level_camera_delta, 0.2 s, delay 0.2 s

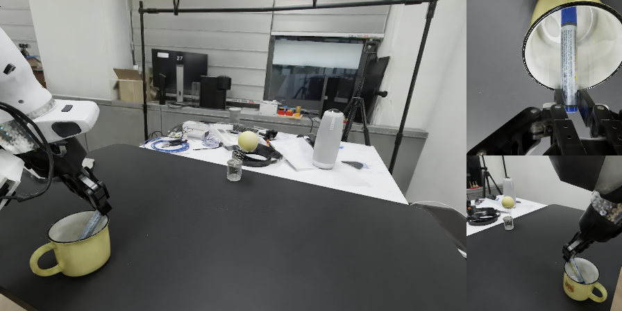R -246 264 386, 21 92 33, -84 0 54, 21. Camera 370, 2 34 94, 100 -6 0

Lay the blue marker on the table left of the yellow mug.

R502493502500500500479
